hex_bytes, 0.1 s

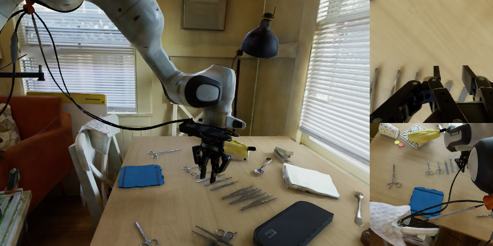R 85 363 662, -8 99 -10, -76 0 65, 31. Camera 432, 1 27 96, 100 -3 0

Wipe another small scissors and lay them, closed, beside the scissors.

8BB82E80F8167ED713A23
